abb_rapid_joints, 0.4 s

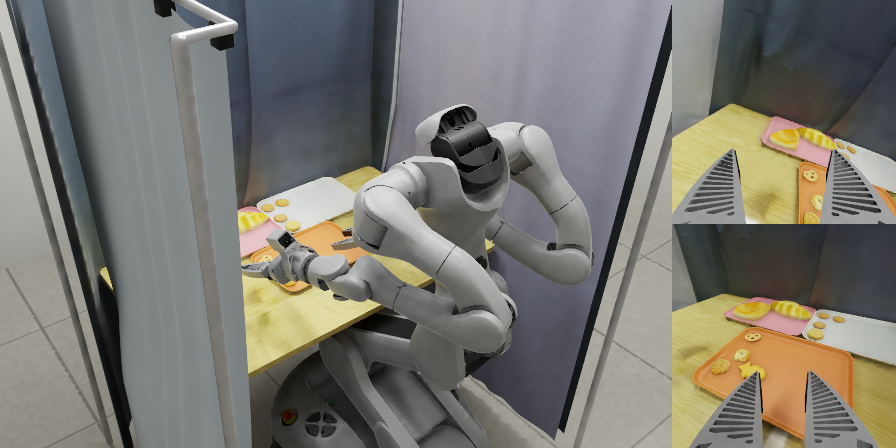R joints -119 -9 -26 -158 -20 -51 8, 367 -19 89, 79 34 -51, 41 -91 2, 60. L joints 140 -18 -10 -168 -17 31 -11, 360 264 184, 94 1 -34, 12 -94 31, 119. Camera -851 1013 1235, 64 -53 -56, -64 -77 0
T_ROB_R: MoveAbsJ [-118.6,-8.7,-26.4,-158.3,-20.2,-50.6,7.7], vmax, fine, tool0;
T_ROB_R: g_MoveTo 59.7;
T_ROB_L: MoveAbsJ [140.3,-17.6,-9.9,-168.4,-17.2,31.2,-11.4], vmax, fine, tool0;
T_ROB_L: g_MoveTo 119.3;

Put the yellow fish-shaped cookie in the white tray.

T_ROB_R: MoveAbsJ [-109.8,-9.6,-28.7,-155.2,-20.5,-58.0,12.6], vmax, fine, tool0;
T_ROB_R: g_MoveTo 59.6;
T_ROB_L: g_MoveTo 119.0;
